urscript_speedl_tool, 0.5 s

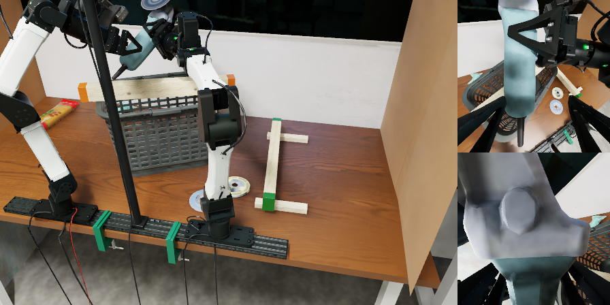R -239 360 1185, -76 -4 64, 29 87 40, 62. L -286 364 1071, 58 55 60, 76 -11 -64, 86. Camera 853, 0 56 83, 100 -1 0

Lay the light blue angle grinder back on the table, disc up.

speedl(in_tool([0.000, -0.002, -0.001, 0.00, 0.00, -0.01]), a=5) # right
rq_move(200) # right
speedl(in_tool([-0.001, 0.001, -0.003, -0.01, 0.00, 0.01]), a=5) # left
rq_move(29) # left
